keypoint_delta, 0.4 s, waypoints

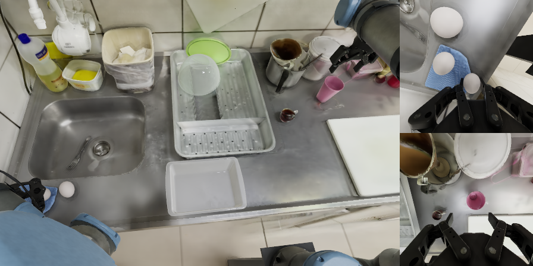R 540 567 588, -1 100 0, 99 1 11, 87. L -465 725 99, -16 98 -7, 45 1 -89, 42. Camera 871, 5 87 49, 100 -6 0

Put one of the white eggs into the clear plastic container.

R520506521503502499503500499 L500500500498500504502500496
